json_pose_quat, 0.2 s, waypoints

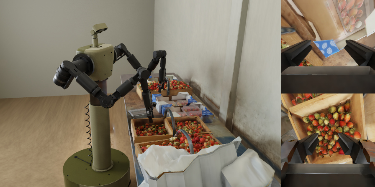R 495 -163 121, 18 8 -98, 21 -98 -4, 50. L 399 415 118, -4 -1 -100, 1 -100 0, 78. Camera 951 -1611 857, -33 88 -34, 94 35 0
{"right": {"position": [0.495, -0.163, 0.121], "rotation": [0.029, -0.990, -0.104, -0.096], "gripper": 0.050}, "left": {"position": [0.399, 0.415, 0.118], "rotation": [0.002, 1.000, 0.005, -0.018], "gripper": 0.078}}

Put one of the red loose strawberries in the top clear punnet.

{"right": {"position": [0.505, -0.151, 0.108], "rotation": [0.045, -0.969, 0.235, -0.058], "gripper": 0.029}, "left": {"position": [0.397, 0.416, 0.116], "rotation": [0.003, 1.000, 0.005, -0.019]}}
